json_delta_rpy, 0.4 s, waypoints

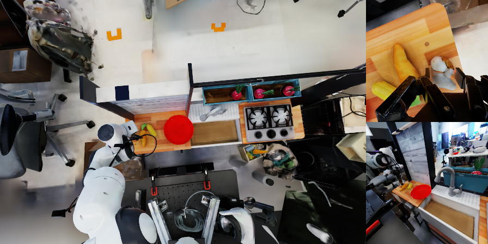R 559 293 139, -1 0 -100, 31 95 0, 51. Camera 527 -12 1143, 9 -1 -100, -7 -100 0

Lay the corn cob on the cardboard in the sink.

{"arm": {"position": {"x": 0.3, "y": -15.7, "z": 51.1}, "rotation": {"roll": -0.1, "pitch": -1.0, "yaw": 4.8}}}
